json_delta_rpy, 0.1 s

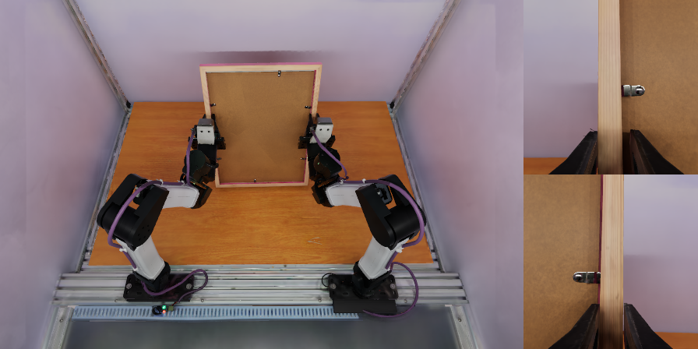R 448 -160 268, 98 3 21, 3 -100 0, 15. L 441 158 270, 97 -2 23, -2 -100 1, 22. Camera -163 4 967, 51 -1 -86, 0 -100 1

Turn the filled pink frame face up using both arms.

{"right": {"position": {"x": -2.6, "y": 0.4, "z": -0.8}, "rotation": {"roll": 0.0, "pitch": -0.6, "yaw": 0.0}, "grip": 0.00}, "left": {"position": {"x": -2.5, "y": 0.1, "z": -0.6}, "rotation": {"roll": 0.0, "pitch": -0.6, "yaw": 0.0}, "grip": 0.00}}
